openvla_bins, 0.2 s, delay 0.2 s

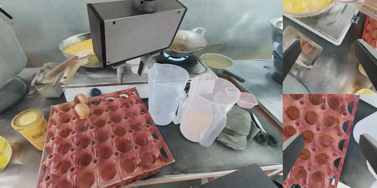R -27 -48 336, -18 51 84, 83 -37 41, 52. L -390 -223 390, 39 46 80, 59 55 -60, 51. Base. Head -18 42. Camera 462, 1 -75 -67

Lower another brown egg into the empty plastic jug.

92 144 112 139 134 145 158 128 128 128 128 128 128 156 128 128 128 128 128
